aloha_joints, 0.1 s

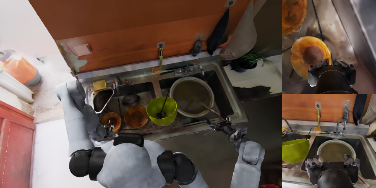R joints -131 51 109 121 50 -35 -54, 297 -462 416, 77 28 -58, 35 -94 2, 90. L joints 144 68 -34 -122 -64 20 -34, 253 238 49, 21 -2 -98, -96 17 -21, 13. Camera -19 -43 1409, 41 2 -91, 3 -100 -1
[2.517, 1.182, -0.599, -2.128, -1.121, 0.348, -0.595, 0.14, -2.285, 0.885, 1.903, 2.118, 0.880, -0.603, -0.940, 1.00]

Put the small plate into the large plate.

[2.489, 1.175, -0.590, -2.165, -1.122, 0.359, -0.621, 0.00, -2.285, 0.885, 1.903, 2.118, 0.880, -0.603, -0.940, 1.00]
